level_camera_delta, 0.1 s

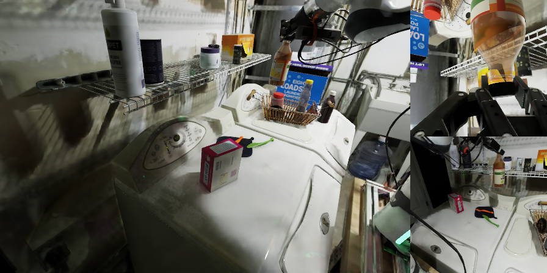R 317 48 853, -10 57 82, -99 -2 -10, 31. Camera 499, 3 51 86, 100 -6 0

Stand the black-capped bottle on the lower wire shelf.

R432455464500484497469
